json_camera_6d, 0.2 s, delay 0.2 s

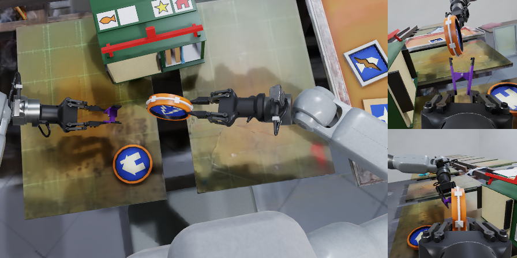R -11 -54 1026, -95 -1 32, 12 -94 32, 27. L -238 -33 1104, 92 4 38, 0 99 -10, 30. Camera 1153, 0 -24 -97
{"right": {"position": [-0.011, -0.054, 1.026], "rotation": [-0.293, -0.340, -0.894, 0.118, -0.941, 0.319], "gripper": 0.027}, "left": {"position": [-0.238, -0.033, 1.104], "rotation": [0.382, -0.093, -0.920, 0.001, 0.995, -0.101], "gripper": 0.030}}

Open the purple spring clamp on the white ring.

{"right": {"position": [-0.002, -0.010, 1.048], "rotation": [0.024, -0.630, -0.776, 0.235, -0.751, 0.617], "gripper": 0.000}, "left": {"position": [-0.308, -0.016, 1.071], "rotation": [0.396, -0.100, -0.913, 0.050, 0.995, -0.087], "gripper": 0.000}}
